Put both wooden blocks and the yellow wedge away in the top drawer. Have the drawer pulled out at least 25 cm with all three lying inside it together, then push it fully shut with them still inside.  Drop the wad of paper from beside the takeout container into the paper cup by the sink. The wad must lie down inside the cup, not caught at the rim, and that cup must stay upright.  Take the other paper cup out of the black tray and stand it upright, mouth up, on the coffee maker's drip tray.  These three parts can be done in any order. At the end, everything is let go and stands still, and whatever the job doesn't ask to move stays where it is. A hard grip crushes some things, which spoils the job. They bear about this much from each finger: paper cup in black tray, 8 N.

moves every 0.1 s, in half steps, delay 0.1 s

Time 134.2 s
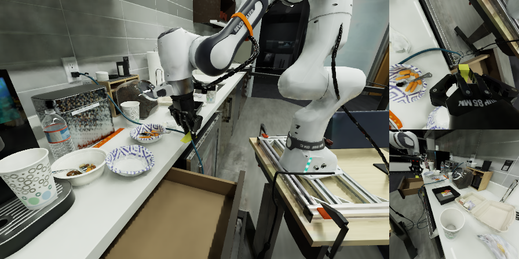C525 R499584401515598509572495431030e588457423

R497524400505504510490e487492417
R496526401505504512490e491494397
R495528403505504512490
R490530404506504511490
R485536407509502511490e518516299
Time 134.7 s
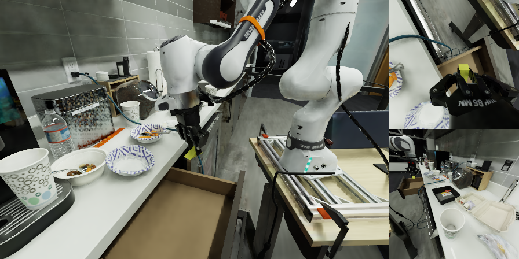C525 R504589383516599506569493428030e586456408

R481540412511498512490e515526306
R471544417514496512490
R464546416514494512490
R459548416511492509490
R452550418509492508490
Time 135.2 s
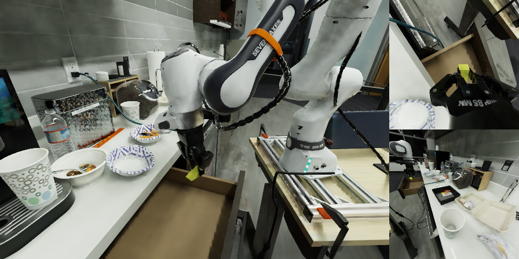C525 R505597366515599507567495426030e588460381

R447552417505494507490
R443552413505494507490
R444552409502494507490
R444552406502494507490
R445554402500494506490
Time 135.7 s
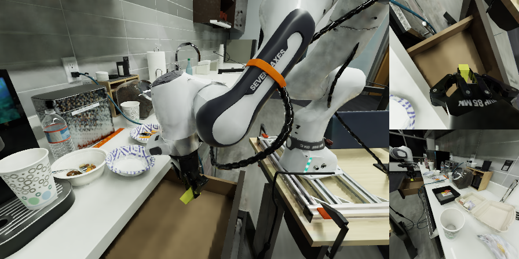C525 R501608354514599510567498426030e584469364

R448560407500494506490
R450568411500494503490
R453570420500494503490e466578436
R460550436499496504490e475560452
R467546450499496504490
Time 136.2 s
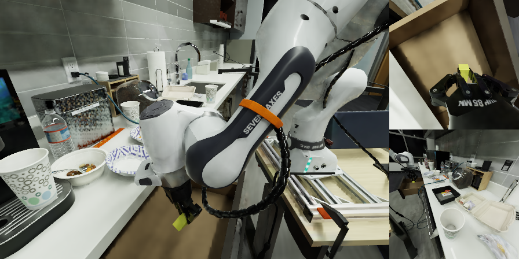C525 R496620343513598511568499426030e579480353

R474540456497496503490
R477536459495494503490
R477530462495494503490
R476524463495496506490
R475514462495496506490
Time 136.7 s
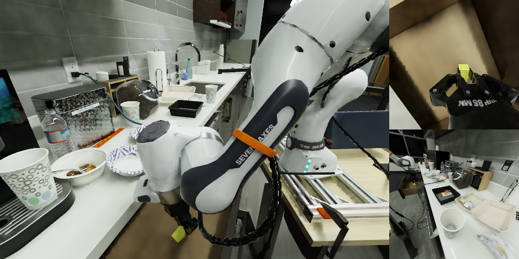C525 R496629342514598513568500427030e576488347

R476512461495496506490
R477510459495496506490
R477510459493496508490
R477512459493496508490
R477510459493494508490
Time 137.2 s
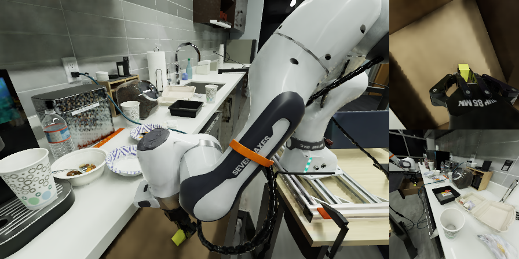C525 R495633342514598513568500426030e575491346

R477504459493494505490
R477498459493496505490
R477496459493496505490
R480496459493496505490
R482496460495496506490
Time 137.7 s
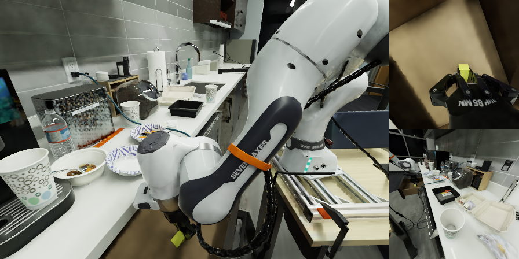C525 R495634341514598513568500427030e574492346

R485496466495496506490
R490494478496498505514
R494496489499500502514
R496496499500500500514
R499496502500502500509
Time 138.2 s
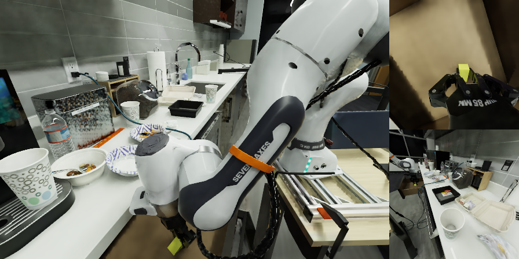C525 R493634336511599510570499428040e573492346

R502496504
R503498503
R504498501
R504498501
R504498501
R504496501
R504496501
R504496501
R504496501
R504498501
R504498501
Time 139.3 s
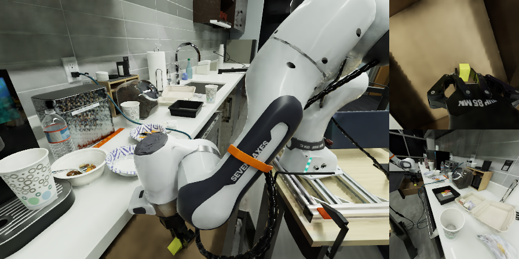C525 R492634337511599510569500428044e573492346

R504498501
R504498501
R504498501
R504496498
R504496498
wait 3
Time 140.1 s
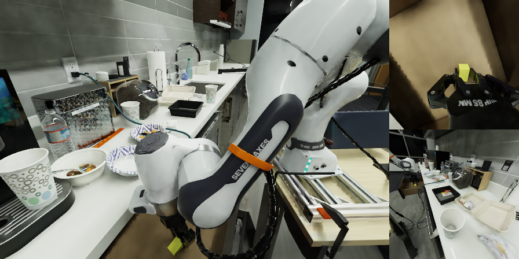C525 R493634337512599510569499428044e573492346

hold
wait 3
R499464504
R501426508
R511398536
R527382558
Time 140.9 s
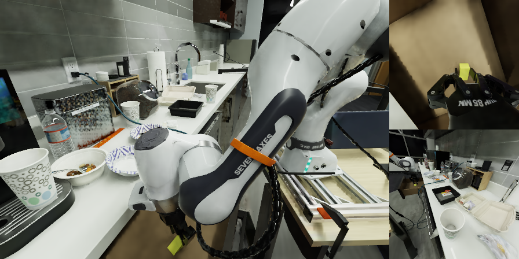C525 R492629338510599512569501428044e575489348

R543388585496504499500
R555398601494504498500
R563406610493504496500
R563412610491504498500e555404604
R555424598492502501500e551416603
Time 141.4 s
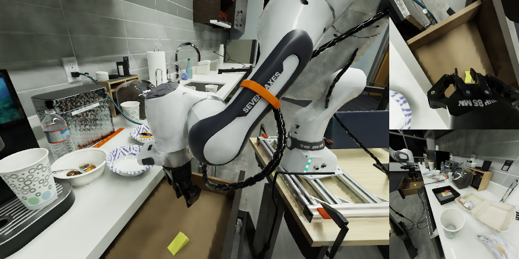C525 R496610355510599512568503426044e583473359

R547436583490500502500
R541448572490498502500
R531458572492500503500
R522462575492500503500
R518466574492502503500
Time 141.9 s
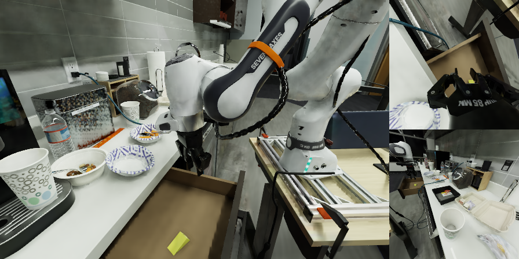C525 R504598374510599511567501425044e591461376

R513472577492502503500
R506476579493502505500
R500478582495498506500
R496478590498496509500
R494476593499496510500
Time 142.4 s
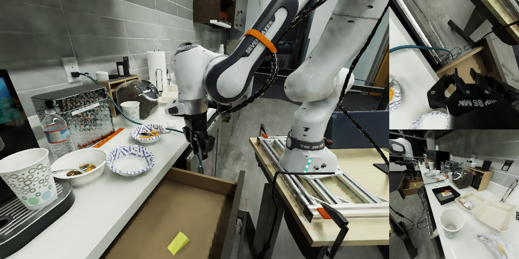C525 R508595389511599506564498423044e594457386

R490472594499498510500
R488468599502498510500
R487466600502498510500
R490464600502498510500
R492464601502498510500
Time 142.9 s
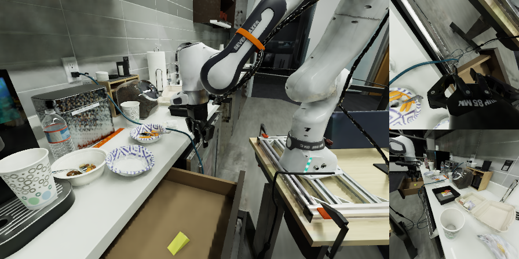C525 R509593406510599504563496422044e596456389

R493462603502498510500
R493462605502498510500e515500495
R495462607502498510500e511498499
R493462608503498508500
R493464605503496508500
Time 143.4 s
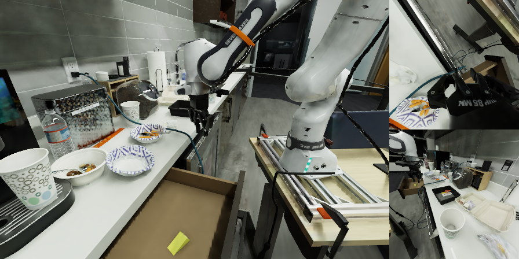C525 R510590424508600502561497421044e596455391

R493464605503496508500
R492464607502496507500
R488462609502496507500
R485462609501496508500
R483462607499496507500
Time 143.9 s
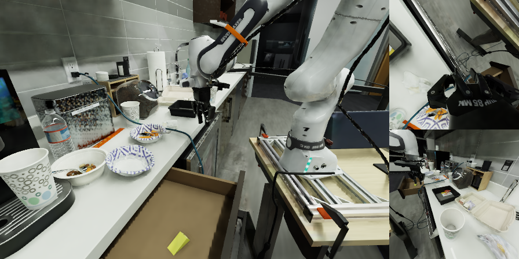C525 R513587442507600503560498420044e595455394

R483464607499496507500
R483464607498496506500
R485464609498496506500
R483464607498496506500
R485462609498498506500
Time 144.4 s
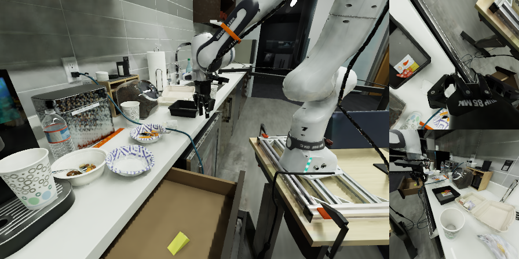C525 R514585460505600503559500419044e593454401

R488462609496498505500
R488462609496498505500
R489460610496496505500
R489460610496496505500
R491460608496496505500
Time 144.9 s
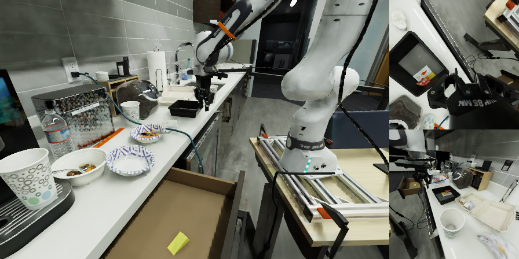C525 R514582477503600503558500418044e592455412

R492460610496496505500
R492460613496498505500
R492460613496498505500
R492462613496496505500
R493464615496496505500
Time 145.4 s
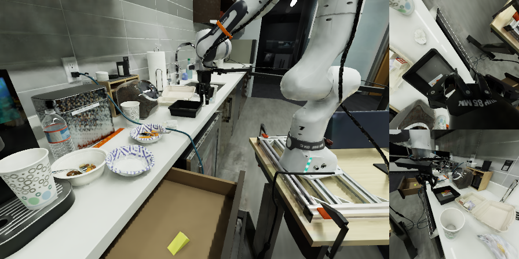C525 R516579495502600501556500417044e591456423

R491466614496496505500
R491470617497496503521
R491474617497496503521
R491476617497496503519e488532572
R491478614497496503509e485534569
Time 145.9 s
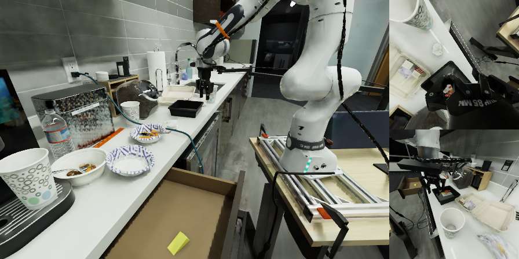C525 R516578513501600500555500417060e591460436

R489480607497494503500
R485478593499494502500
R483478581500494503500
R485476566500494503500
R487474558500494503500
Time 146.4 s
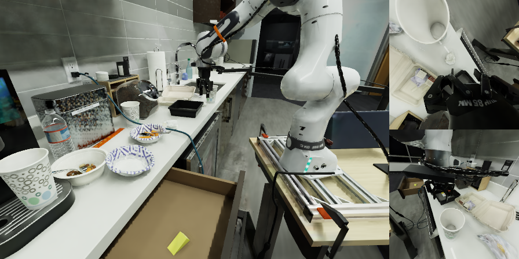C525 R517580528501600499555499416065e590465446

R491472550502494501500
R492470546502494501500
R492468543502494501500
R493468542502494501500
R493468542502494501500
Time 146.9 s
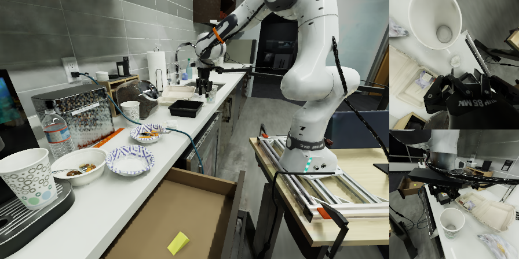C525 R516581533500600499555499416065e589468451

R494470540502494501500
R494470534502494501500
R496468529502494501500
R495466524502494501500
R497466521502492501500
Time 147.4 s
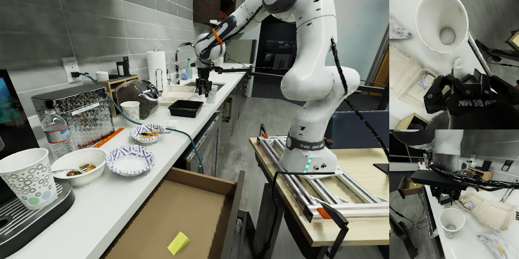C525 R516581536500600499555499416065e588470453

R496464520502492501500
R496466520502494501500
R496470517
R496480510
R499490502
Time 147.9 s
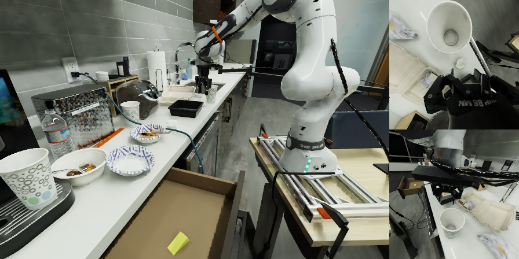C525 R515578539500600500557500418065e588470453

R500496497
R500500494
R500500494
hold
hold
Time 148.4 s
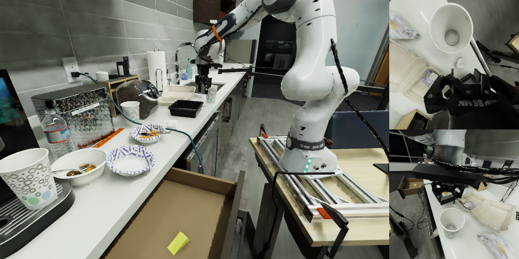C525 R515577539500600499557500418065e588470453

hold
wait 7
R506530500
R507556501
R505560504
R496564510
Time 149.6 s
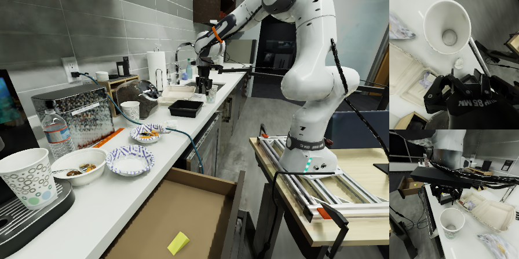C525 R517580537501600498557498418065e588470453

R491564513
R488560516506498502500
R490556518507498501500
R489542519507498501500
R487536518507500501500
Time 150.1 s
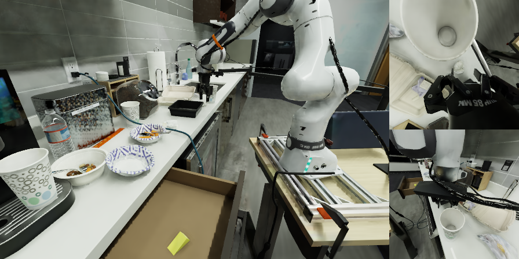C525 R517590537500600497557497418065e587473456

R487532518506500502500
R488530516506502502500
R488532516507502501500
R488532516507502501500
R488532516507502501500
